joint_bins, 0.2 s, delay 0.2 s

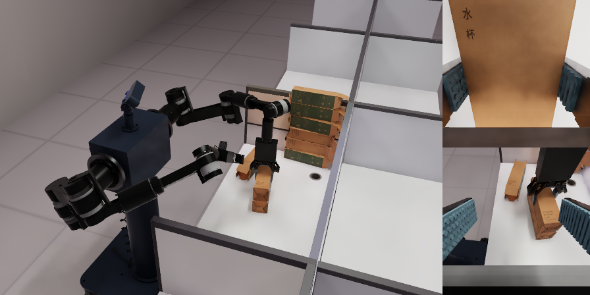R joints 25 69 -61 148 75 -53, 468 45 332, -7 79 -61, 99 10 2, 81. L joints -18 69 -53 81 -106 44, 551 258 100, -1 2 -100, 98 22 0, 61. Torso joints 27. Base. Head 23 42. Camera 994 -1203 1304, -34 75 -56, 91 41 0

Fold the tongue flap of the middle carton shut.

128 128 128 128 128 128 254 129 128 127 128 129 128 177 128 128 128 128 128 128
